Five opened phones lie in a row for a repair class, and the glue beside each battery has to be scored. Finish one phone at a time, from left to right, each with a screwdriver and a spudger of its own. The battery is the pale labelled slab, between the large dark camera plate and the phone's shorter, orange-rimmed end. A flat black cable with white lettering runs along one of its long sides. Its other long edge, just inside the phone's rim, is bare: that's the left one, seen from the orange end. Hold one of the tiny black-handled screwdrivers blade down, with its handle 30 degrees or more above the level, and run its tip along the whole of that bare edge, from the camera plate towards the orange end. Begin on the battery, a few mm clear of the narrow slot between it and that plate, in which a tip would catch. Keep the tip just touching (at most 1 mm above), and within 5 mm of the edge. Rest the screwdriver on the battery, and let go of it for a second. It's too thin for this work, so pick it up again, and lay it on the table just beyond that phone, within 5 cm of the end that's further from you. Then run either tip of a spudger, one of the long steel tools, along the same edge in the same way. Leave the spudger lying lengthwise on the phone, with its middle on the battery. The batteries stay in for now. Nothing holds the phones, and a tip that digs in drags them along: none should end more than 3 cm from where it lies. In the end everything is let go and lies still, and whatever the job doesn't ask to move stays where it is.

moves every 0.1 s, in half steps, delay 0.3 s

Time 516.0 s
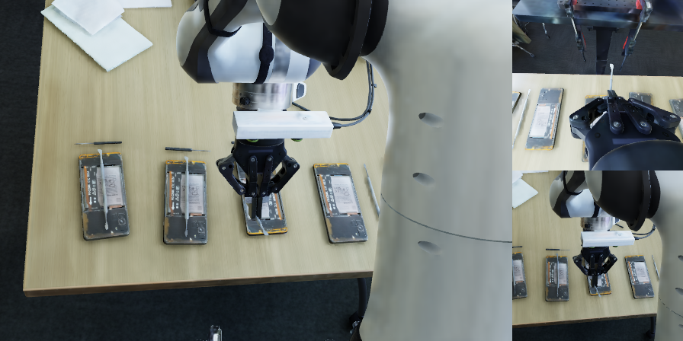C555 R540697362510580440401500483005e539549327

R499500496
hold
R501500497
R501500497
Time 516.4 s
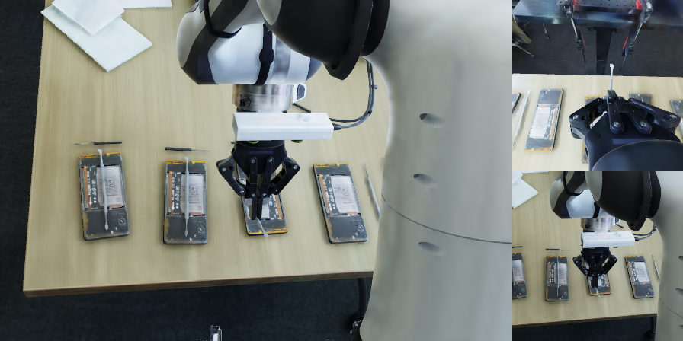C555 R540697362510580440401500483005e539549327

R499500496
hold
R499500496
hold
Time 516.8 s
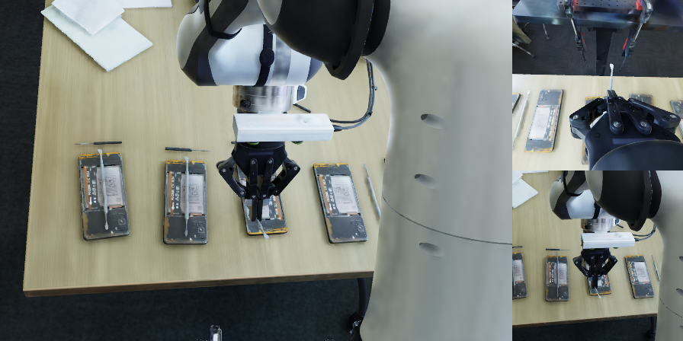C555 R540697361510580440401500483005e539549327

R501500497
R501500497
R501500497
R501500497
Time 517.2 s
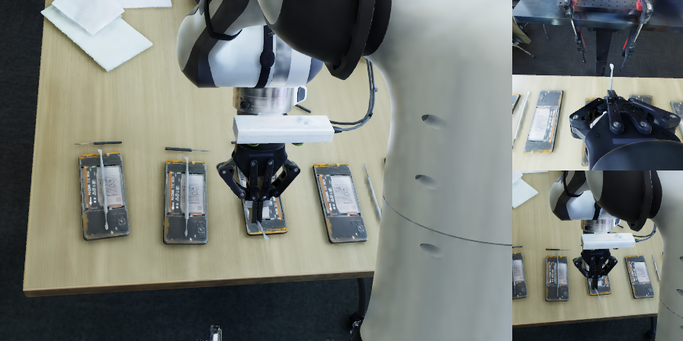C555 R540697360510580440401500483005e539549327

R499500496
hold
R499500496
hold
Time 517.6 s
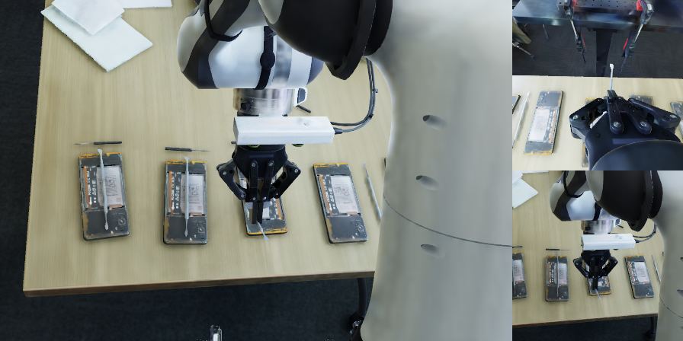C555 R540697360510580440401500483005e539548326

R501500497
R501500497
R501500497
R499500496
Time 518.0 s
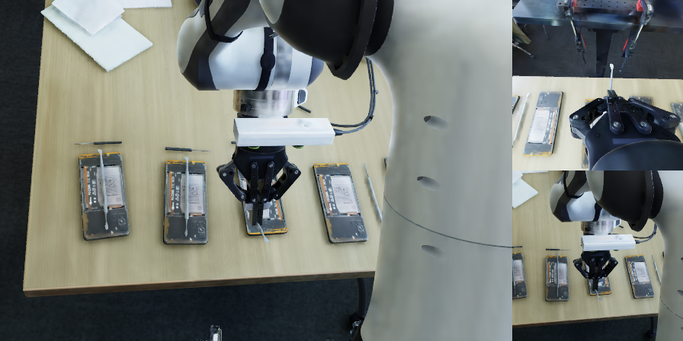C555 R540697359510580440401500483005e540548326

hold
R499498496
hold
R501500497
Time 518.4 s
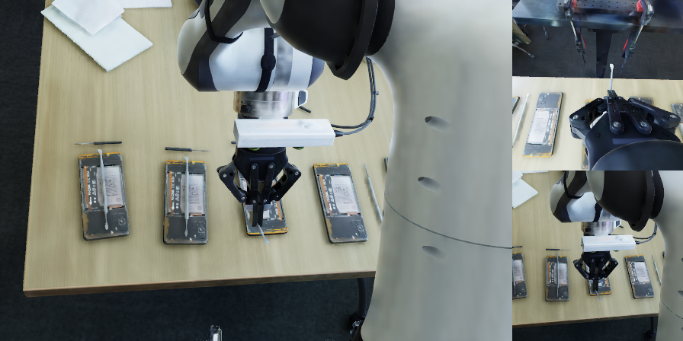C555 R540697359510580440401500483005e540548326

R501500497
R501500497
R501500497
R501500497
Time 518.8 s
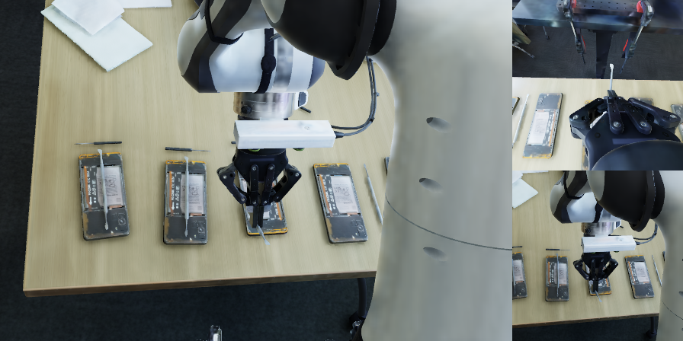C555 R540697358510580440401500483005e540548326

R501500497
R501500497
R501500497
R501500497
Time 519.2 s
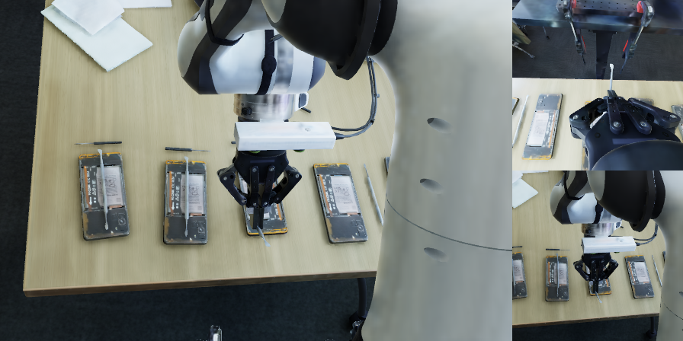C555 R540697358510580440401500483005e540547326

R499500496
hold
hold
hold
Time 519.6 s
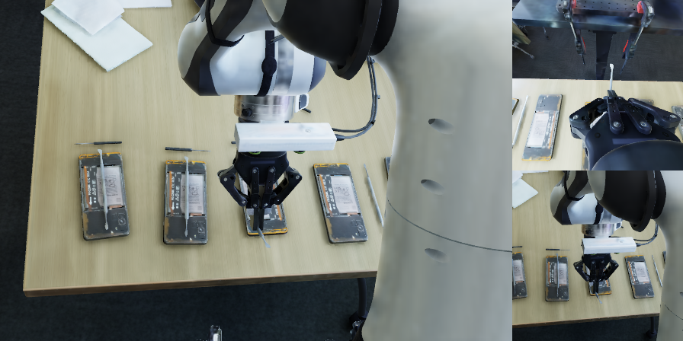C555 R540697357510580440401500484005e540547325

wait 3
R500498500
R501498497
hold
R499500496
R499500496
R499500496
R501500497
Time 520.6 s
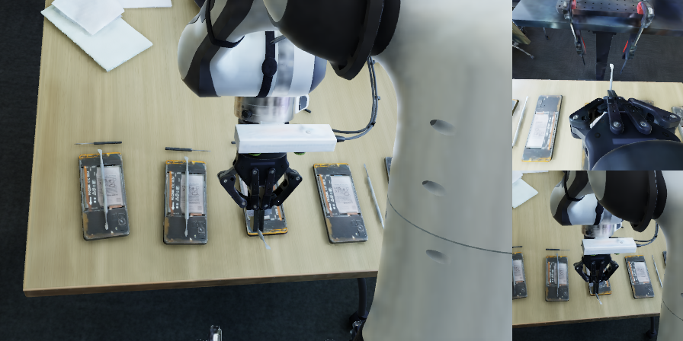C555 R540697357510580440401500483005e540547325

R501500497
R501500497
R501500494
R501500494
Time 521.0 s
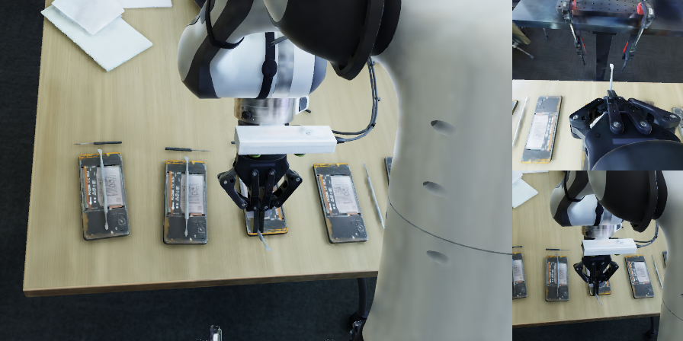C555 R540697356510580440401500483005e540547325

R501500494
hold
hold
R501500497
hold
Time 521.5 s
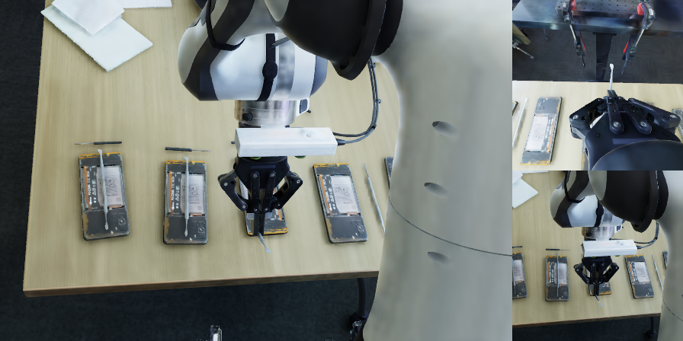C555 R541697355510580440401500483005e540546325

R501500497
R499500496
R499500496
R499500496
R499500496
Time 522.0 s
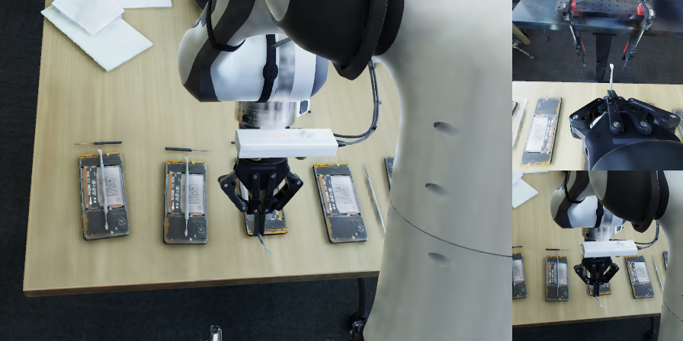C555 R541697355510580440401500483005e540546324

R501500497
R501500497
R501498497
R499498496
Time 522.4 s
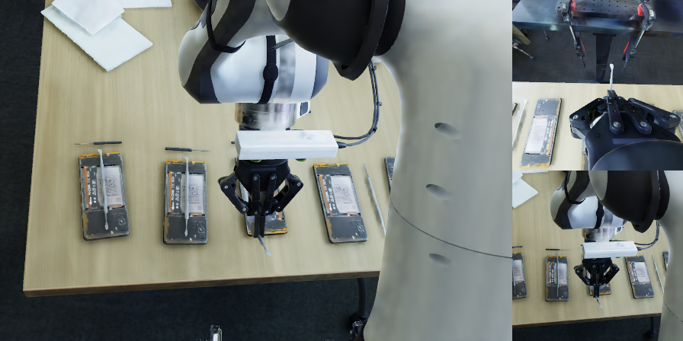C555 R541697354510580440401500483005e540546324

R499500496
R499500496
R501500497
R501500497
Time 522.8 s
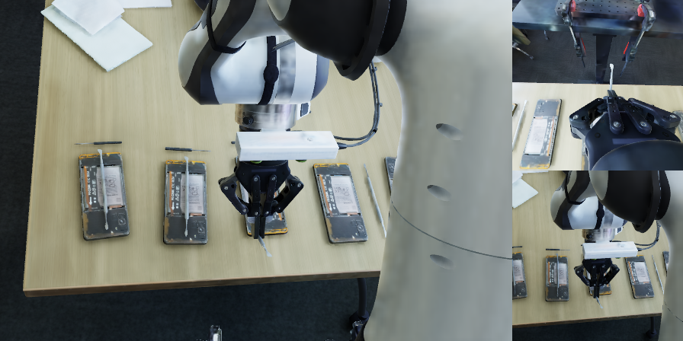C555 R541697354510580440401500483005e540546324

R501500497
R501500497
R501500494
R501500494
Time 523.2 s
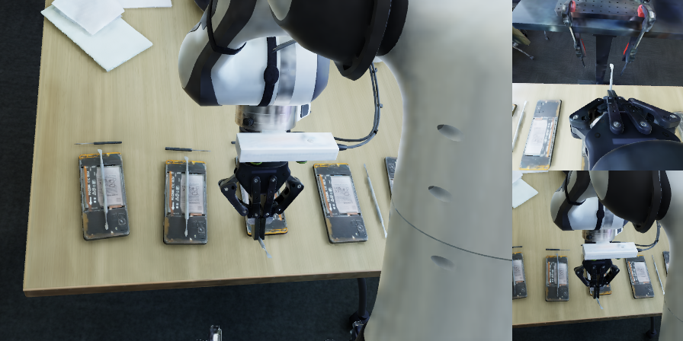C555 R541697353510580440401500483005e540545324

R501500494
hold
hold
R501500497
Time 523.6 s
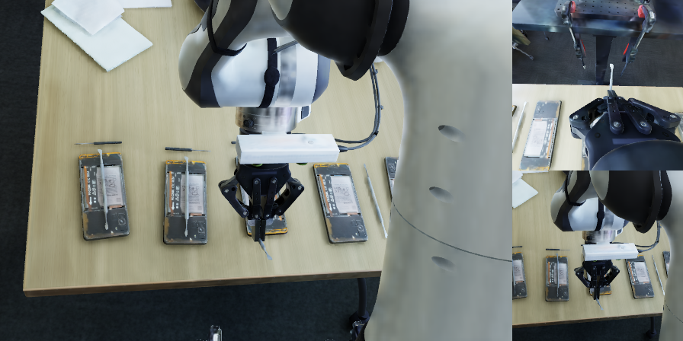C555 R541697352510580440401500484005e540545324

hold
R499500496
R499500496
R499500496
R501500497
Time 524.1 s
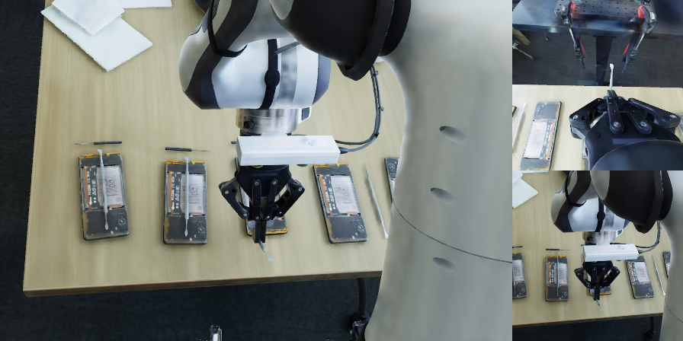C555 R541697352510580440401500484005e540545323

R501500497
R501500497
R502500496
R501500494
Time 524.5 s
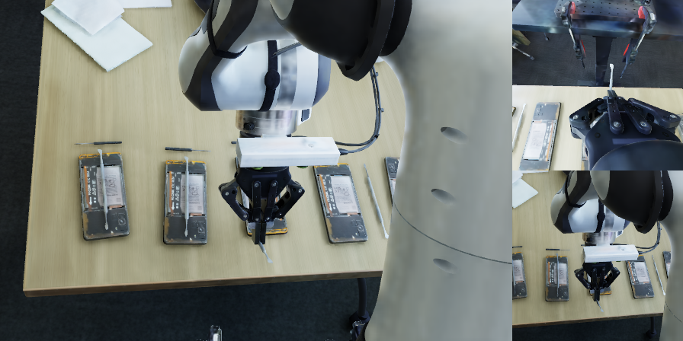C555 R541697351510580440401500483005e540545323

R501500494
hold
hold
R501500497
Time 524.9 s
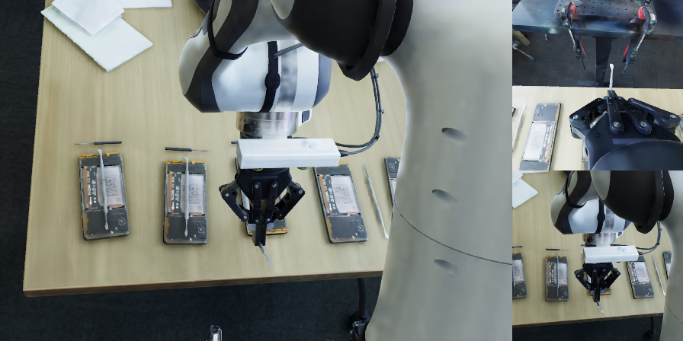C555 R541697351510580440401500484005e540544323

hold
R501500497
R501500497
hold
hold
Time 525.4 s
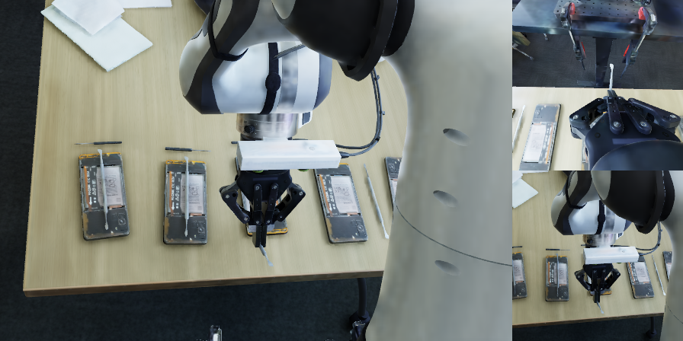C555 R541697350510580440401500484005e540544323

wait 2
R502488506503500501496
R502478513507500500496
R503482529524500503496
R506488544538500506496
R508500552548500507496
R511510555552500509496
R512522557554500509496
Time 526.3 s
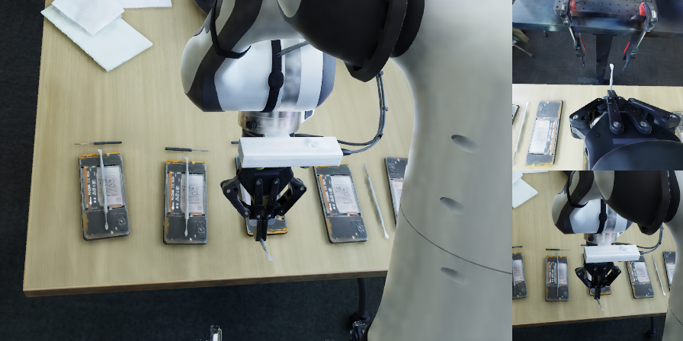C555 R541696354509584446401500484005e541542321

R511532560555500511496
R512542564554498512496
R514548568551498512496
R511550560536498510496
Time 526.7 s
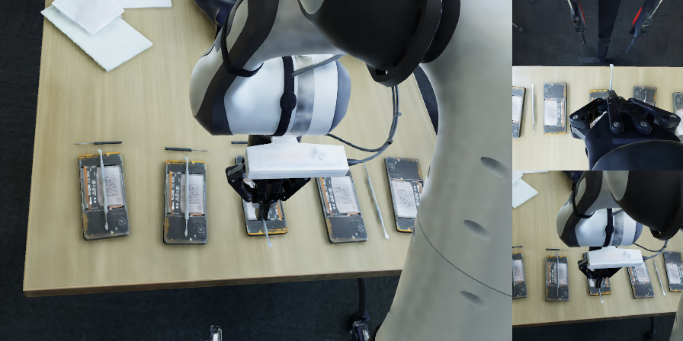C555 R542698364506596473401502485005e542538317

R509556549519496507496
R503548534506496506496
R496538527
R492528520
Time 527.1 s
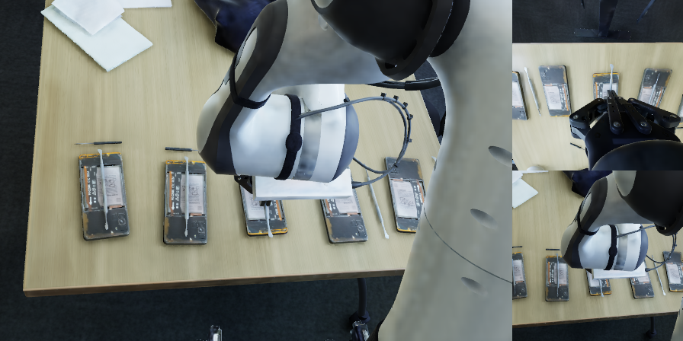C555 R545702373502600498401501486005e544539319

R492524517
R493522514
R494522513
R497522509
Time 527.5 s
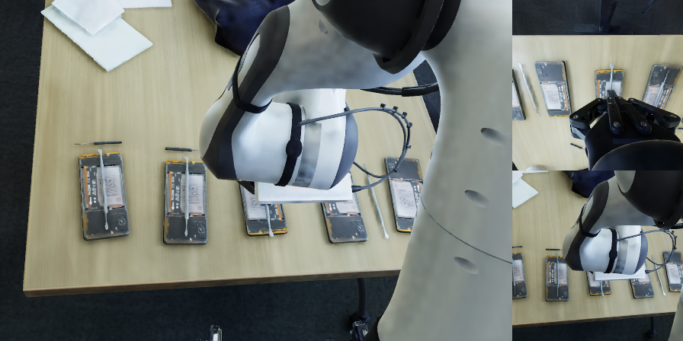C555 R545705375501600500401501486005e546542322

R500518507
R499514503
R498506501
R497502499
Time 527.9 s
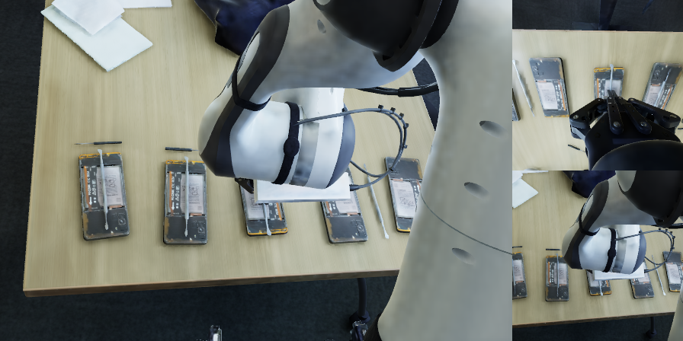C555 R545707376500600500401500485005e546544324

hold
R499498498
hold
hold
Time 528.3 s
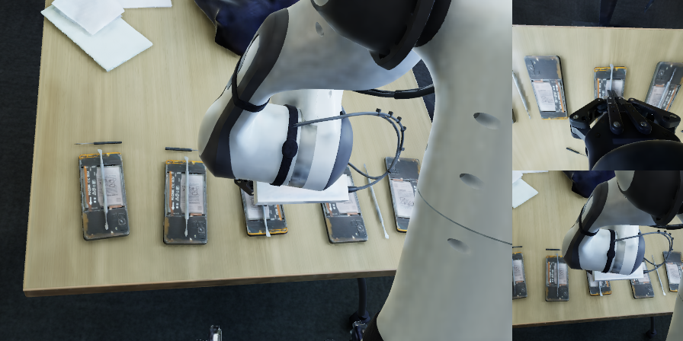C555 R545709377499600499401499485005e547546325

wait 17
R500498500500500500514
R500496500500500500514
R498496501500500500513
hold
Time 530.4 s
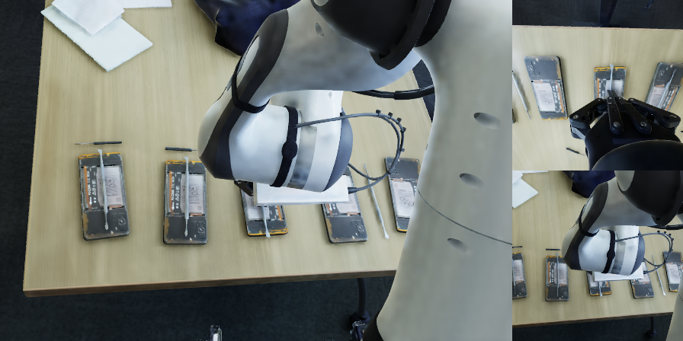C555 R545710377499600500401499484005e547546325

hold
hold
hold
hold
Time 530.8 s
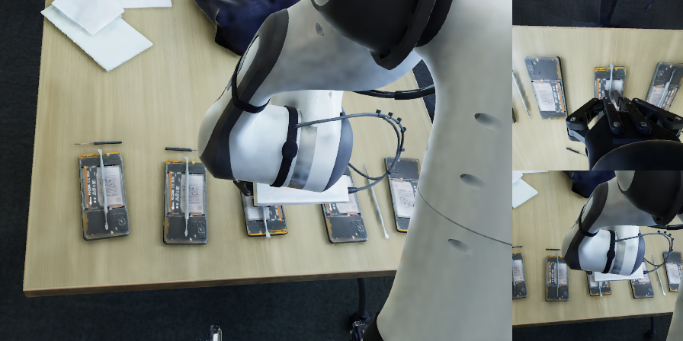C555 R545709377499600500401499484018e547545325

hold
R501486504
R501472512
R498452547494494499500
R498438580489486498500
R499442621481472493500
R502454648474458491500
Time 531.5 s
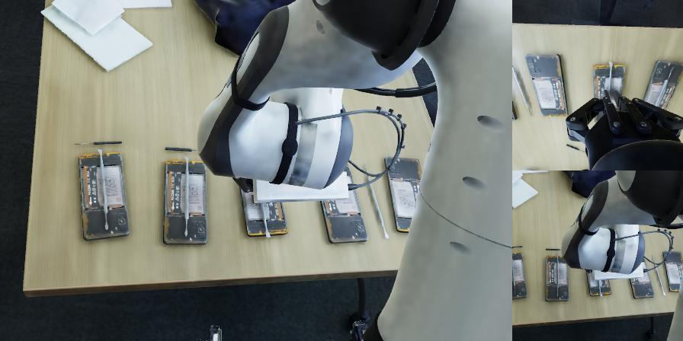C555 R544707378499600500401499484018e546544324

R507478661471452488500
R509502669468450485500
R513530674469448482500
R513552674469448479500
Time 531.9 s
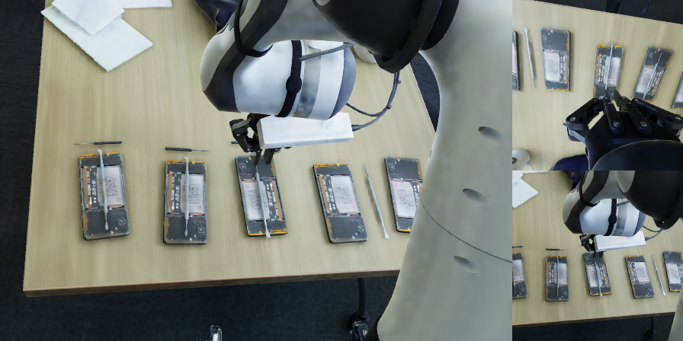C555 R542696393501600492404498472018e545544323

R515558634478460481500
R514566637484468484500
R515564634487474484500
R517554611489480488500
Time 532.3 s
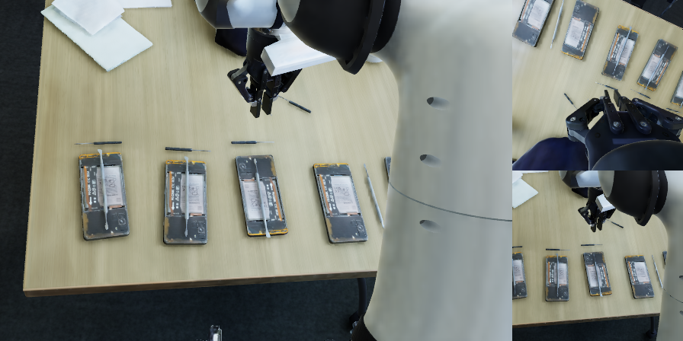C555 R541693414509597479413498450018e544556332

R519558590493486490500
R521560570497490492500
R523552549497494492500
R525540534498496494500
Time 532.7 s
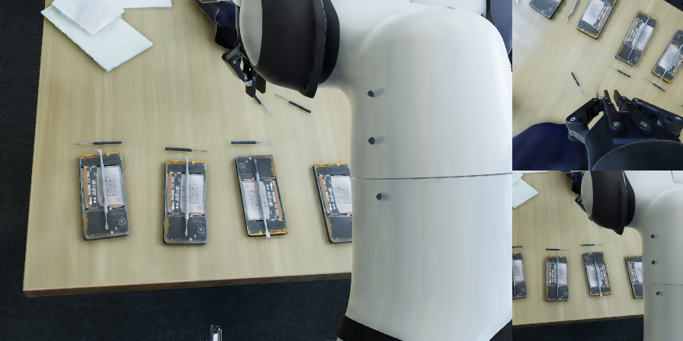C555 R539698428516595475419498441018e541575341

R526530524498496494500
R526522517498496494500
R527520511498496494500
R527518508498496494500
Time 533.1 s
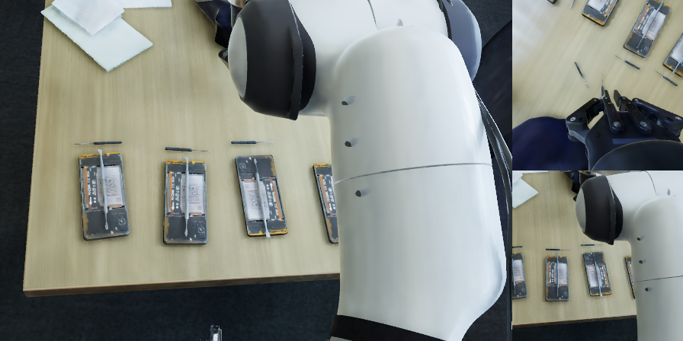C555 R539703434517595474421498439018e541586344

R529520507498496494500
R528520506498498494500
R528522506498498494500
R526522507498498494500
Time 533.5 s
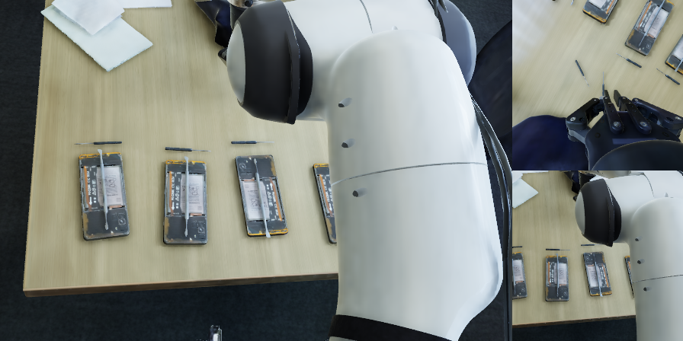C555 R539704435517595475421498439018e541588344

R526522507498498494500
R526520507498498494500
R526518507498498494500
R526518507498498494500
R522516507
R516510509
R507504507
